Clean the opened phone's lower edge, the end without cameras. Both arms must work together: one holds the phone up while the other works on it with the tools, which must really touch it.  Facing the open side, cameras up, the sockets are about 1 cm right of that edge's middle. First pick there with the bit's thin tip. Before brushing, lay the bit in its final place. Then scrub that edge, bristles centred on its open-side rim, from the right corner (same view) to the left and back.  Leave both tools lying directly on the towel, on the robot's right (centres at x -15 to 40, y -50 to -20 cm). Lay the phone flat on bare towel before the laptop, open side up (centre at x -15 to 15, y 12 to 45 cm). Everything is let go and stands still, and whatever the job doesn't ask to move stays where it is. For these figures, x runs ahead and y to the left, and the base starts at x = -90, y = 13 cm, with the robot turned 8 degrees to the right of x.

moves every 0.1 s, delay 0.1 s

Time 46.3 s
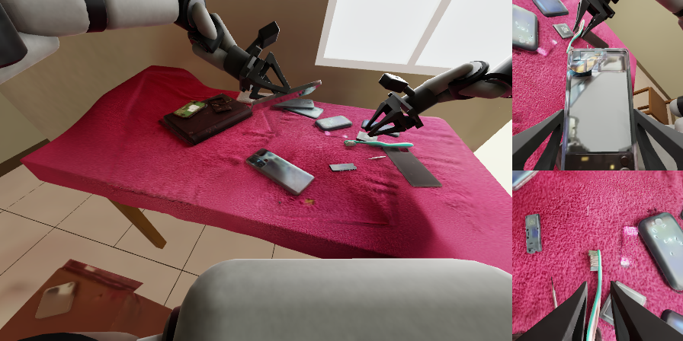C546 R578571358436576503505500600025e608507269 L517544355585545473509437423072e445501289

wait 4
R498507500
R496514500500501500500
R497514500
R496515498
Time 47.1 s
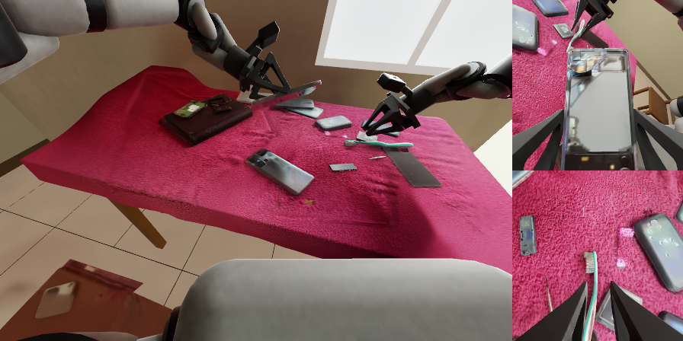C546 R577572360435576505506498600025e608507270 L517544355585545473509437423072e445501289

R496515498
R497513497
R499512496
R500511497
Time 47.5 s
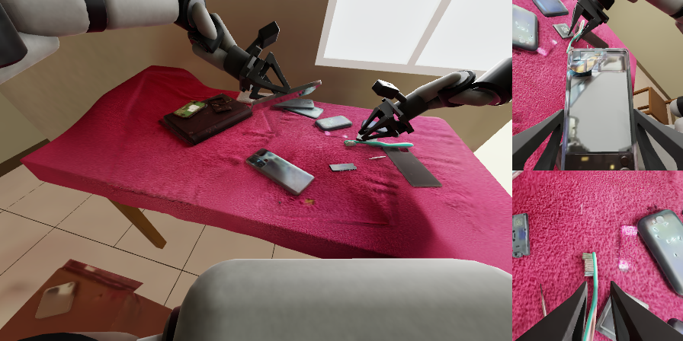C546 R576575360435576505507499600025e608509271 L517544355585545473509437423072e445501289

R500510498
R500509497
R500508497
R501508497
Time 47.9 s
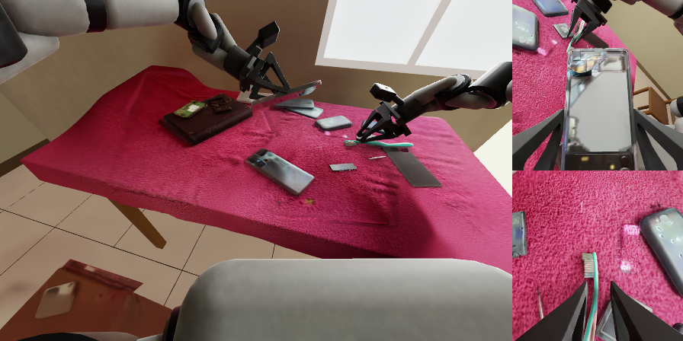C546 R575577360435576505506499600025e608509271 L517544355585545473509437423072e445501289

R502508497
R501508497
R501508498
R501508498
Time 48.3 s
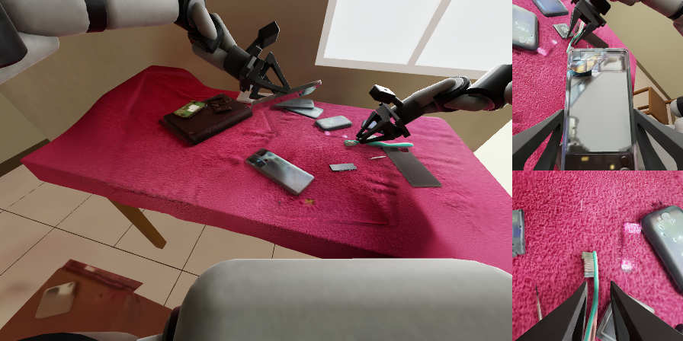C546 R575578360435576505506499600025e608510272 L517544355585545473509437423072e445501289

R501507498
R502506498
R502506498
R502506497
R502505497
R502505498
R502504498
R502504498
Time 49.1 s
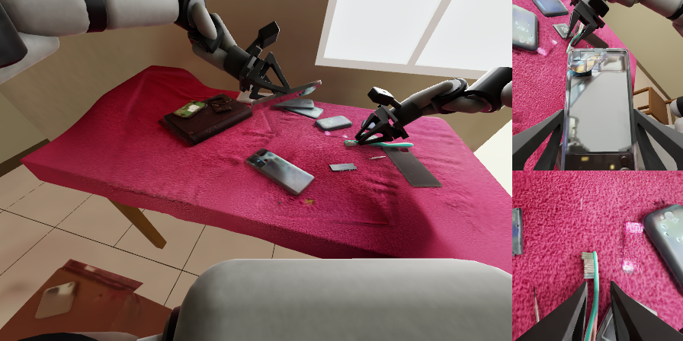C546 R575579360435576505506499600025e608510272 L517544355585545473509437423072e445501289

R502504498
R501502499
hold
hold
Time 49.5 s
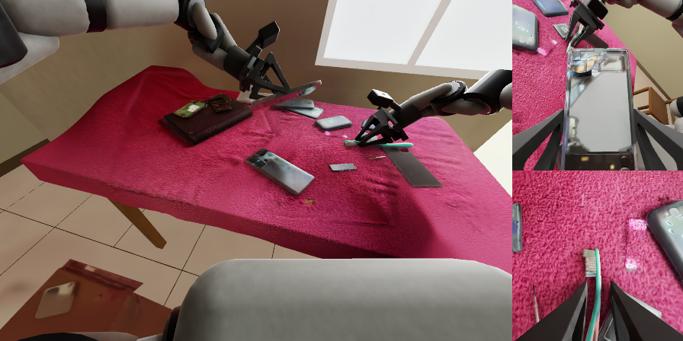C546 R575580359435576504506499600025e608510272 L517544355585545473509437423072e445501289

hold
R501500500
R500501500
R500502500
R500503499
R500503499
R500502499
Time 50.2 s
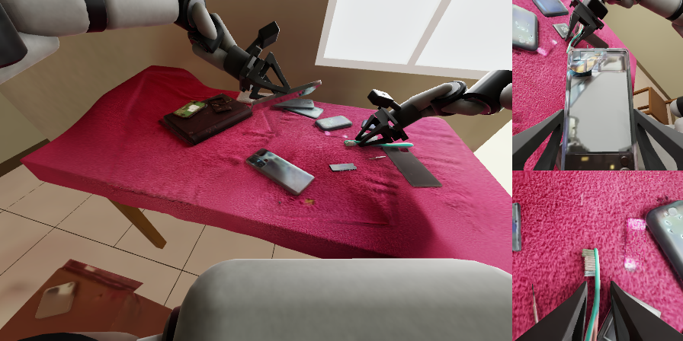C546 R576580359435576505506499600025e608510272 L517544355585545473509437423072e445501289

R500502499
R500502499
R500502499
R500502499
R500502499
R500502499
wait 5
R500501499500501500475
R500500499500501500475
R501498498500501500486
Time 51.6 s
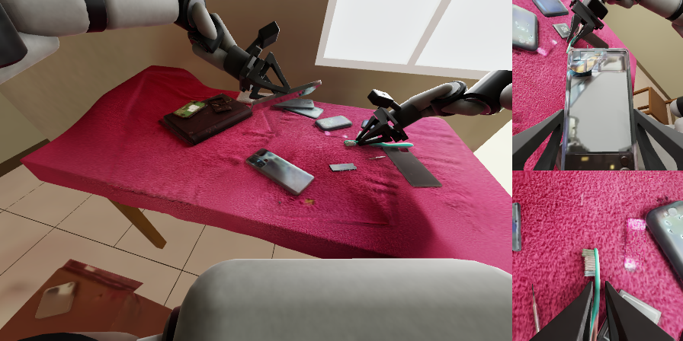C546 R576580359435576505506498600010e608510272 L517544355585545473509437423072e445501289

R500498498499500500494
R499490498499500500494 L501500499
R500481498500500500494 L501500499499500500490
R498469499501501500494 L502499499
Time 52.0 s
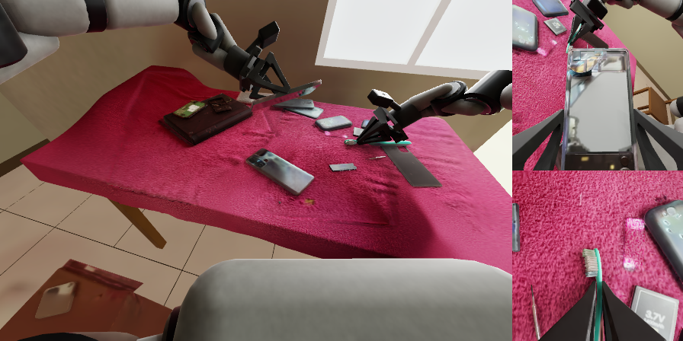C546 R576580359435576505506499600006e608510271 L517544355585545473509437423072e445501289

R497459502504501501494 L503499498498500500490
R491457505508503503494 L504499498
R488461506511505504494 L504499499498499500490
R483463509516507505494 L504499499
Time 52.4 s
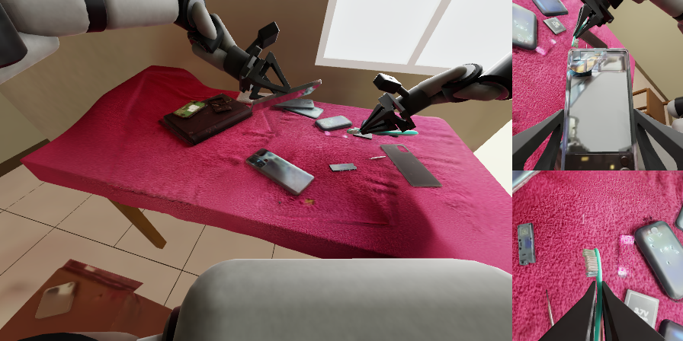C546 R573569360435575511509493599006e608506267 L517544354585544472509435425072e445501289

R483466509517507505494 L504500499499499500490
R482468508517507505494 L504500499
R481465509518507505494 L504500499498499501490
R480465509518507506494 L505500499
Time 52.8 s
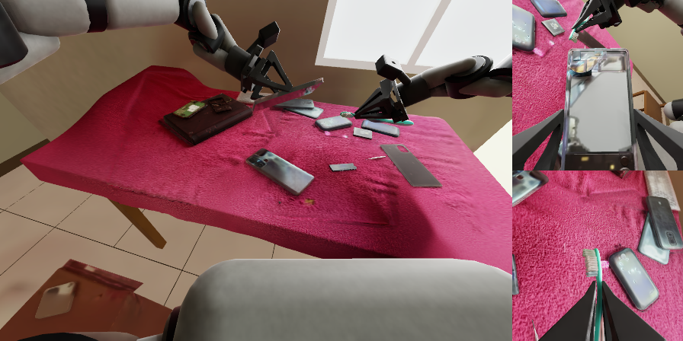C546 R567561363433568530518476595006e609503261 L518543354586543473510434426072e445501289

R480465509518507506494 L505500499
R480467507517507505494 L505499499499500500490
R480468506516507505494 L504499499
R488476504511504503494 L504499499
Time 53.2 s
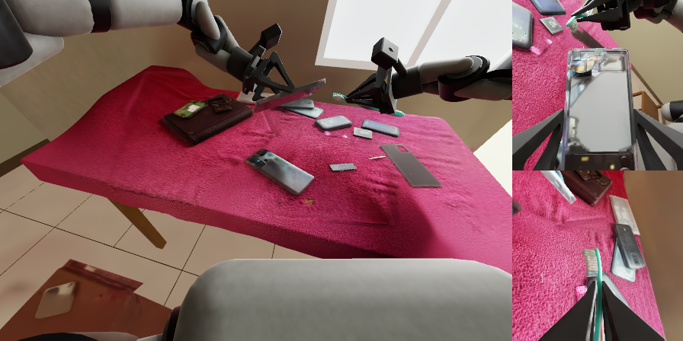C546 R558550367434552554532454583006e609502257 L519543353586543472510432428072e446501289

R488482501508502502494 L504499500499499500490
R487484500508503502494 L504499499
R484484499507502502494 L503500500
R486487498505501501494 L503500500
